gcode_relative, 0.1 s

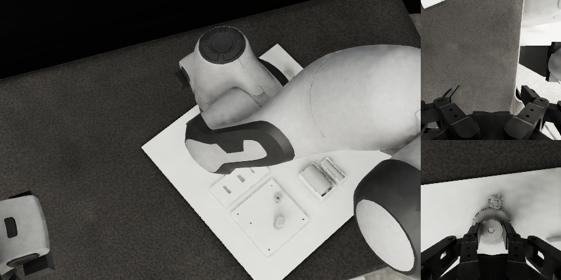R 552 -98 38, 2 0 -100, 27 -96 1, 31. L 322 256 310, -3 -2 -100, -100 -3 3, 85. Camera 163 41 1033, 34 -11 -93, -30 -95 0

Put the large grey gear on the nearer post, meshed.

T1 G91 G1 X0.0 Y0.1 Z0.4 A0.0 B0.0 C0.0 S0.3
